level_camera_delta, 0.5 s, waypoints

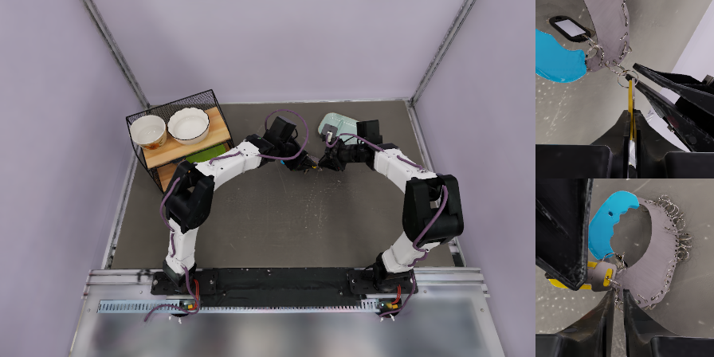R 155 844 534, -81 51 30, 35 0 94, 9. L 119 823 515, 64 71 30, 60 -71 37, 4. Camera 960, -3 87 49, 100 3 0

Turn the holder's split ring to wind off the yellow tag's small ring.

R496507498499500500491 L500500500500500500496
